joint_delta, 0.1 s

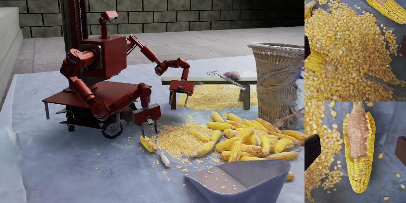R joints 144 -74 -128 -82 47 108 85, 400 -225 134, 10 13 -99, -71 -69 -16, 78. L joints -135 -80 141 -77 -73 68 48, 488 85 226, 0 -72 -69, -100 0 0, 93. Camera 947 -1677 904, -32 88 -34, 94 34 0

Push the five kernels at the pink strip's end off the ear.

R502500499493499504500501 L499501498506497502506501
